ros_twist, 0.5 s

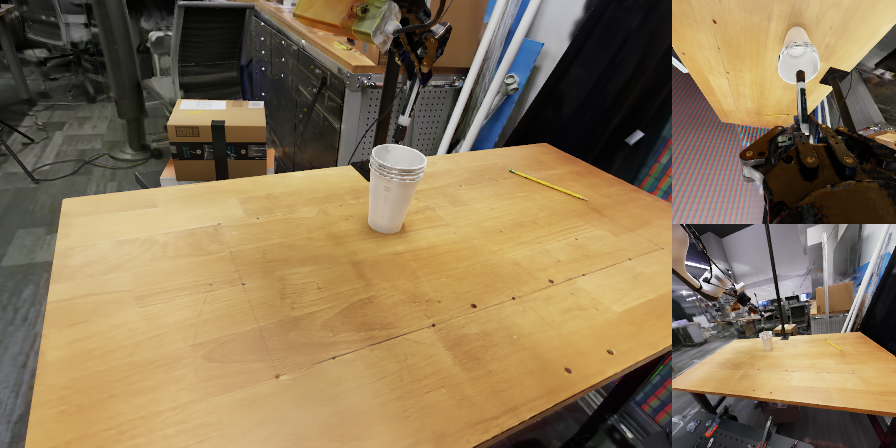R 612 84 259, 22 -59 -78, 93 36 -1, 17. Camera 99 393 383, 76 -32 -56, -32 -94 10

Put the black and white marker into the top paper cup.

twist: {linear: {x: -0.002, y: -0.003, z: -0.075}, angular: {x: 0.00, y: 0.00, z: 0.00}}
gripper: {position: 0.000}
